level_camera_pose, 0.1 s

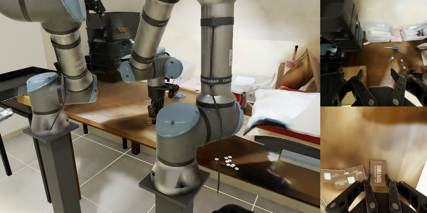R -16 504 1012, 0 100 0, -35 0 -94, 49. L -307 101 1295, 27 88 38, 83 0 -56, 88. Camera 520, 0 40 92, 100 0 0
R496626503500600500465500406049 L423525574527588538583500444088

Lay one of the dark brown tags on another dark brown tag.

R496626503500600500465500406060
